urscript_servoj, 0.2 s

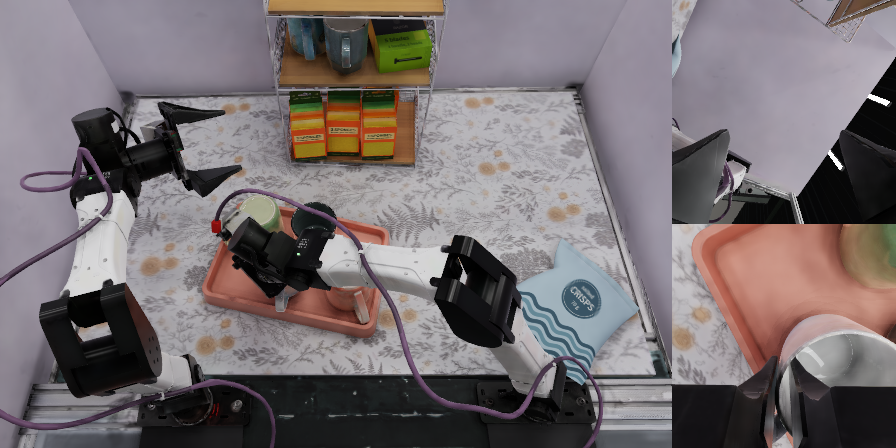R joints 68 123 99 -29 9 15, 214 183 84, 37 49 -79, 78 -62 -2, 8. L joints 15 82 66 -14 72 -93, 349 220 327, 51 -85 -16, 52 15 84, 90. Camera -185 26 975, 50 2 -86, 0 -100 -3
servoj([1.1908, 2.1456, 1.7350, -0.5086, 0.1589, 0.2567]) # right
rq_move(234) # right
servoj([0.2619, 1.4259, 1.1449, -0.2387, 1.2612, -1.6251]) # left
rq_move(0) # left

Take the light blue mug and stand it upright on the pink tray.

servoj([1.1924, 2.1566, 1.7447, -0.5339, 0.1577, 0.2526]) # right
rq_move(255) # right
